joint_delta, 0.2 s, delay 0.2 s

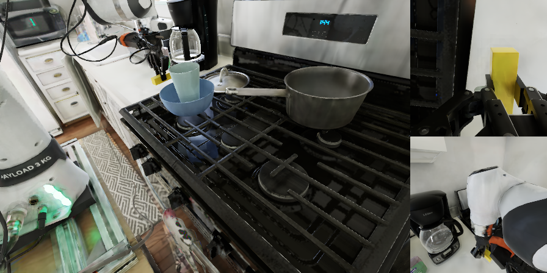R joints 10 16 20 -131 -12 147 34, 460 268 66, 1 -1 -100, -10 100 -1, 28. Camera 117 -498 371, 44 66 -62, 77 -63 -12

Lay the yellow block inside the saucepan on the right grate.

R446478498512530471402473
